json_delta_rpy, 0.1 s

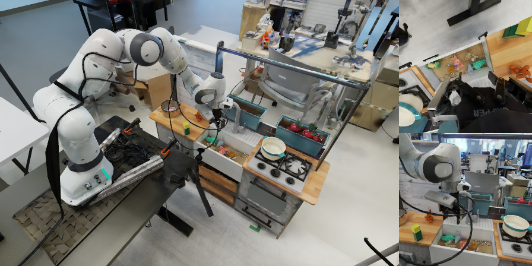R 622 -186 254, 0 -2 -100, 32 95 -1, 74. Camera -171 -677 1152, 56 42 -71, 60 -80 0

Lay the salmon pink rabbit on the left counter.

{"arm": {"position": {"x": -0.7, "y": -8.8, "z": -6.9}, "rotation": {"roll": 0.3, "pitch": 0.3, "yaw": -0.5}}}
